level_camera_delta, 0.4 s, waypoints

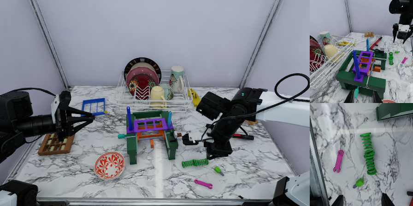R 199 515 348, -15 99 5, 5 -4 100, 46. L -212 393 387, 88 19 43, 42 7 -90, 24. Camera 652, 1 64 77, 100 -2 0

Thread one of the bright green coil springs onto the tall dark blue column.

R461557522494473512501 L500500500500500500499
